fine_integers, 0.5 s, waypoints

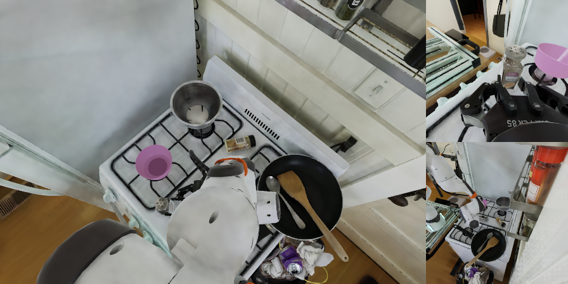R 254 216 40, -56 66 -50, 75 66 3, 42. Camera 258 48 879, 28 25 -93, 70 -72 1
25436,21619,3953,-8640,-19563,-5445,4205

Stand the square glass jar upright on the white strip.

25291,21485,3711,-8739,-19603,-5277,6345
